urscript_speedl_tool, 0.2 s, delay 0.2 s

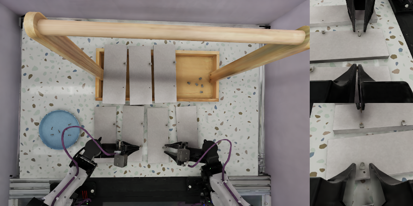R 101 858 -199, -97 24 9, 10 2 99, 23. L -33 831 -188, 98 19 -5, -4 -2 -100, 5. Camera 900, 5 100 1, 100 -5 0

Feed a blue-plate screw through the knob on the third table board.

speedl(in_tool([-0.009, 0.000, 0.002, 0.00, 0.00, 0.00]), a=5) # right
rq_move(188) # right
speedl(in_tool([0.000, 0.000, 0.000, 0.00, 0.00, 0.00]), a=5) # left
rq_move(255) # left
